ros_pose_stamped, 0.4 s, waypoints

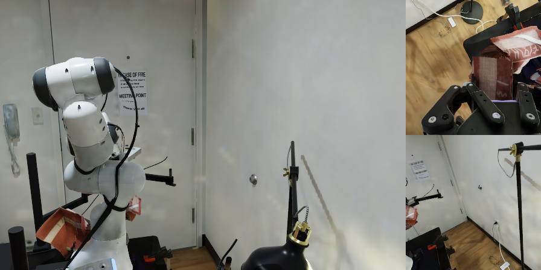R 75 279 194, 25 -17 -96, -48 -87 3, 54. Camera -24 -1216 850, 26 93 -26, 96 -27 0
pose: {position: {x: 0.0747, y: 0.2789, z: 0.1938}, orientation: {x: 0.958, y: -0.246, z: 0.141, w: 0.050}}
gripper: {position: 0.0542}

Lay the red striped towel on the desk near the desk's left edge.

pose: {position: {x: 0.0332, y: 0.2830, z: 0.1604}, orientation: {x: 0.947, y: -0.290, z: 0.099, w: 0.093}}
gripper: {position: 0.0137}
